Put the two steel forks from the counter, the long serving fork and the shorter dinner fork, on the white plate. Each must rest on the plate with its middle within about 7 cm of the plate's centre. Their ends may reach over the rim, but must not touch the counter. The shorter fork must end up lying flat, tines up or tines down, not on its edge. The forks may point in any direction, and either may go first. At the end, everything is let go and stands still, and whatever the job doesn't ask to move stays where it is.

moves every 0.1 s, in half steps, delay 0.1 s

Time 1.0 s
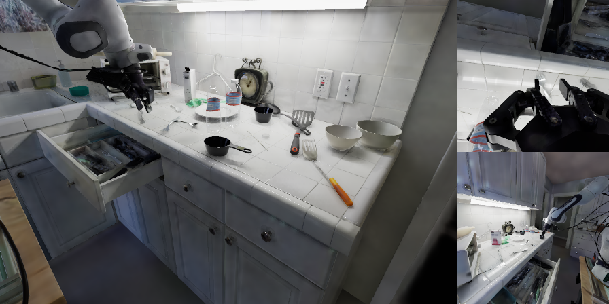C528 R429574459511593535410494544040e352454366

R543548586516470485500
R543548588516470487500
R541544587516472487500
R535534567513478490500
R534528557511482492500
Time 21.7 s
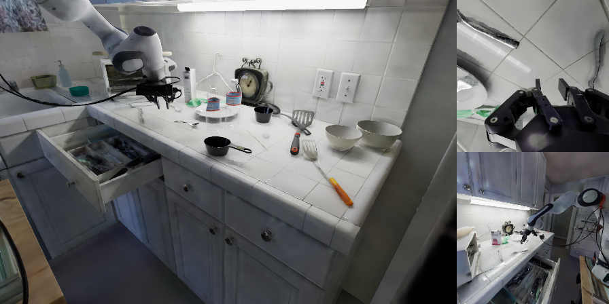C528 R425589513494589545401499488037e369475402

R419488463500460500500
R425488464500462498500
R433488464502466498500
R438488466502468498500
R446488468502472498500
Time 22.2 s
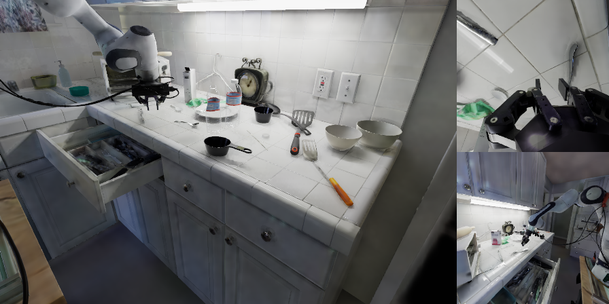C528 R416589510486590542404499471037e368473399

R452488469502474498500
R461488472502480498500
R463488474502480498500
R464488476502482498500
R464488476502480498500
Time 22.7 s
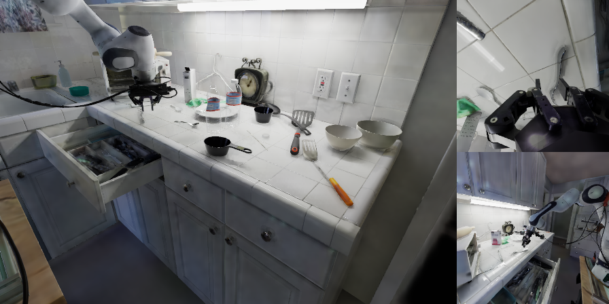C528 R411589509482590540407499462037e367471398

R464488476502482498500
R470486477502484498500
R476486478502488498500
R478486479502490498500
R481486481502492498500
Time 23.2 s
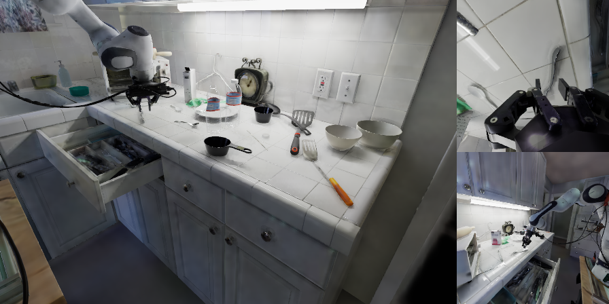C528 R409589508481590539409498458037e367471397

R481486481502492498500
R481486481504492497500
R485488484502494498500
R490490487
R497494494
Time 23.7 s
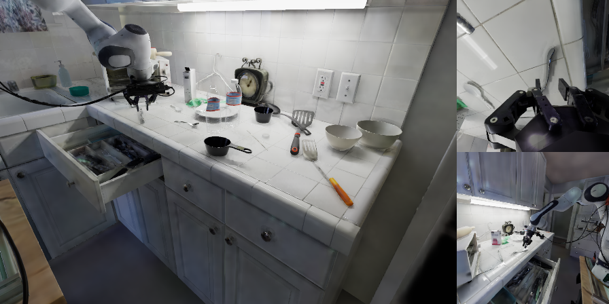C528 R407588506480590538411499455037e366469396

hold
R503504504
R505504505
R505504505
R505504505
R505504507
R503504508
R503504506
R503504506
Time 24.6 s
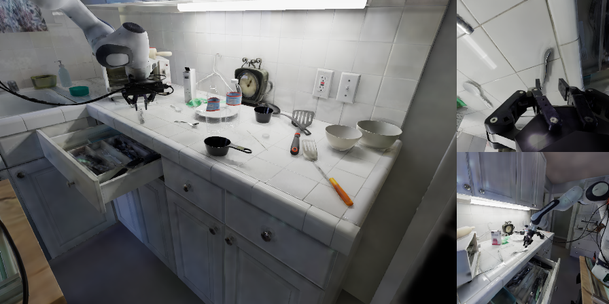C528 R406587505480590538411500455037e365468395

R503504506
R501504504
R501504504
R501502504
R501500504
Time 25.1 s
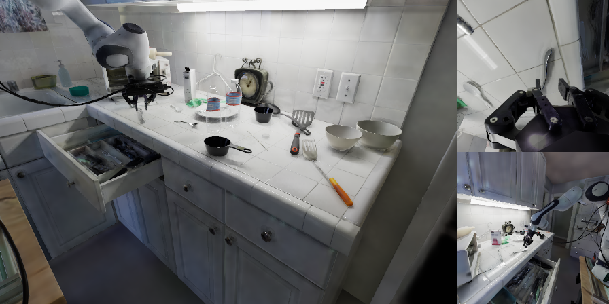C528 R407588505480590538411500455037e365469395

R501498504
R501498504
R501498504
hold
hold
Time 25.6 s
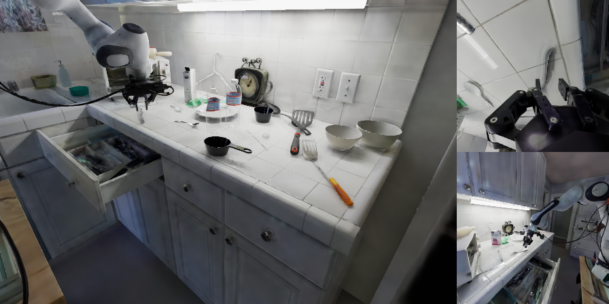C528 R407588506481590539411500455037e366469396

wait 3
R496506503
R495512507
R490528516500502502500
R488540524
R487550529
R487554531
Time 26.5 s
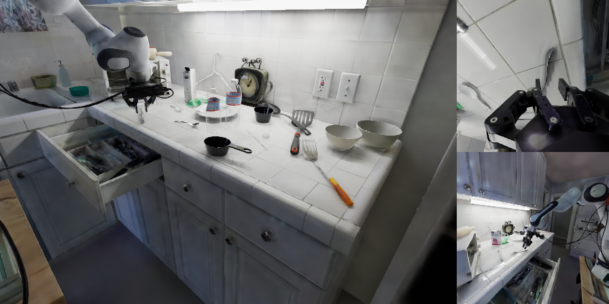C528 R405592508480590538411499454037e367471398

R490544528
R494534523
R499518518
R500508512
R501500508502504500464
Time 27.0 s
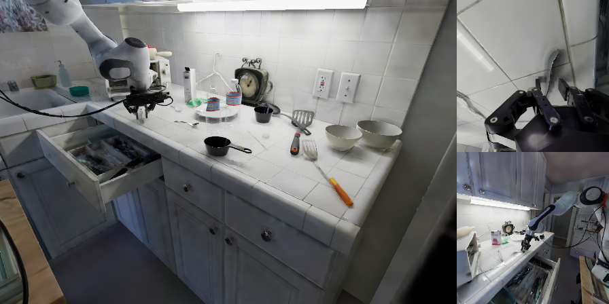C528 R404599511480590538411499454037e369475402

R499498506502504500464
R499498506502504500466
R499500504502504500476
R498500502502504500485
R500500500500502500494
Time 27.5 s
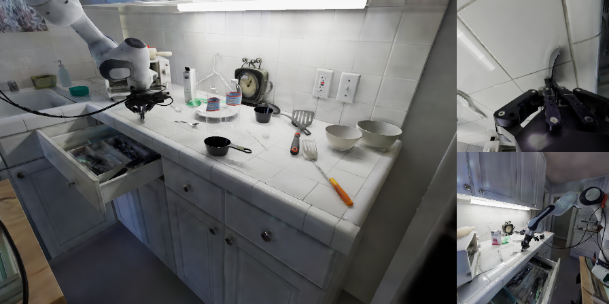C528 R404599512480590539410500456003e368475402

R500478498
R501456496
R501412496
R499374492
R495392485
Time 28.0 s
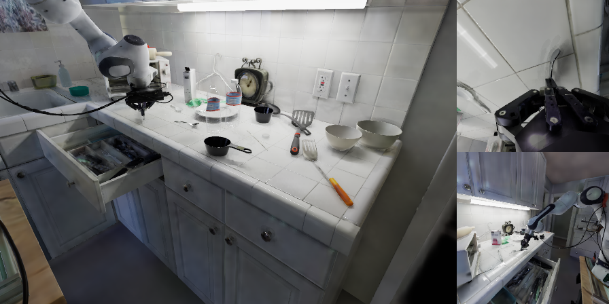C528 R404590514481589541410501457003e367473401

R494424479
R494464475494498501497
R493492471492498501497
R493500471492498501497
R493500473492498501497
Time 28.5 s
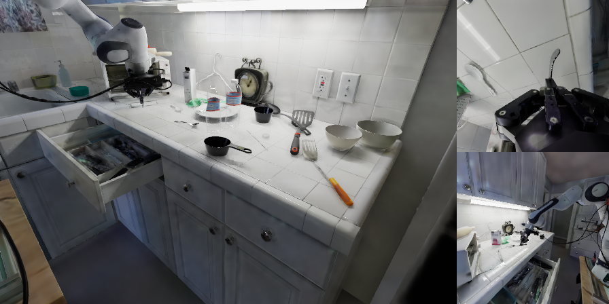C528 R404583514481589542410501457003e365470397

R494494479494498501497
R495490485
R496490490
R497494494
hold
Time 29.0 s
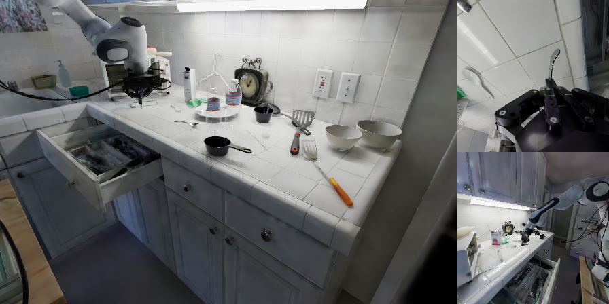C528 R404582511480590539410500456003e364469396

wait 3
R503502504
R503500504
R503500504
R503500504
R503500504
R503500504
R503500504
R501500504
R501500504
R501500504
R501500504
R513500506500506500497
R523500506500512500497
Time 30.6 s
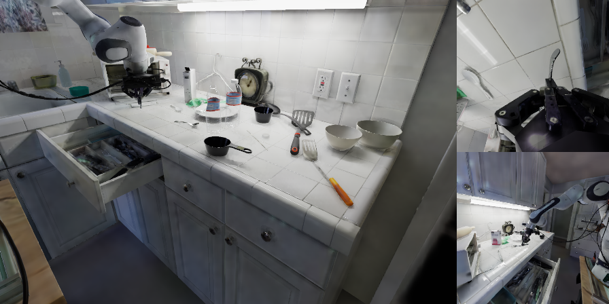C528 R404582511480590539410499457003e364469396

R552502510499526504497
R577504514497538505497
R594506517497546507497
R603510521497550507498
R577512522499538504497
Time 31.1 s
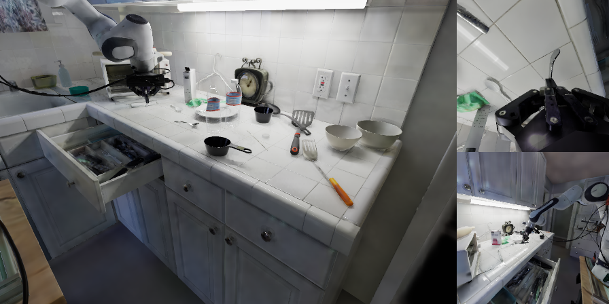C528 R416581511486590541403495478003e366470397

R577514524499538504498
R579514525501542506498
R567512523501534504498
R577512522501538504498
R585512524501542506498
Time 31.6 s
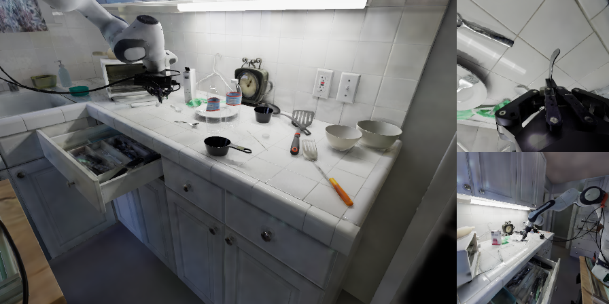C528 R429581513492590543400491501003e369474400

R571510523503534504498
R577512524503538504498
R583512525503542506498
R571512523503536504498
R579512523503538504498
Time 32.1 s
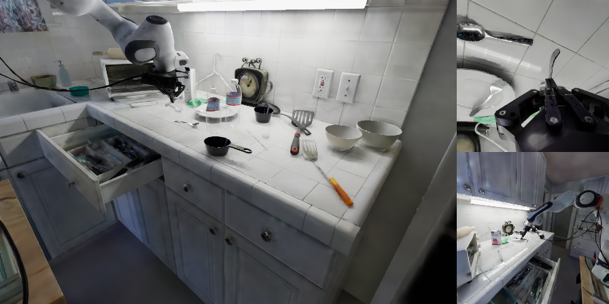C528 R444581514500590544405487527003e372479403

R585514524503542504498
R571512523503534504498
R577514524505538503498
R585514522505542505498
R570514521505534503498
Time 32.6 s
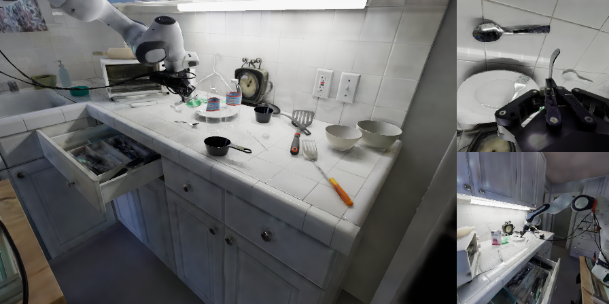C528 R456581516507589545413483547003e375484407

R579514523505538503498
R585514524505542503498
R571514523505534503498
R579516521505536503498
R583518521505540505498
